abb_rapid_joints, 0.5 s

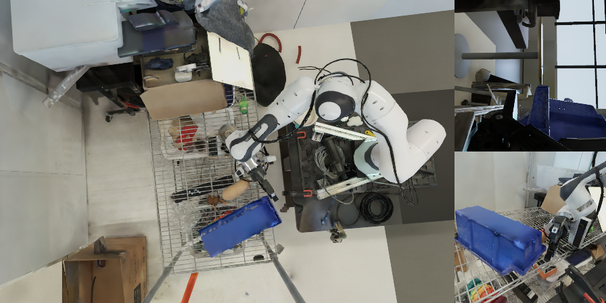R joints -47 73 42 -100 16 99 -48, 427 163 91, -53 84 -9, -4 9 100, 88. Camera 633 78 1524, 0 -9 -100, -100 4 0
MoveAbsJ [-46.7,72.9,41.9,-99.9,15.9,98.7,-47.8], vmax, fine, tool0;
g_MoveTo 88.0;

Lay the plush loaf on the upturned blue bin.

MoveAbsJ [-46.6,72.3,41.9,-99.9,15.0,97.8,-48.5], vmax, fine, tool0;
g_MoveTo 88.2;
